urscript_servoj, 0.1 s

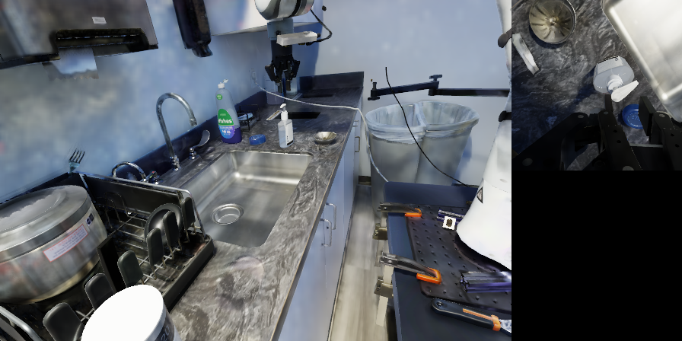R joints -24 22 -15 -89 6 112 3, 545 -395 232, 2 0 -100, 68 74 2, 31. Camera 294 536 402, 36 -81 -46, -93 -34 -14
servoj([-0.4159, 0.3804, -0.2562, -1.5577, 0.1105, 1.9483, 0.0451])
rq_move(165)

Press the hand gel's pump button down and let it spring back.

servoj([-0.4066, 0.2245, -0.2690, -1.6130, 0.0501, 1.8381, 0.0496])
rq_move(45)
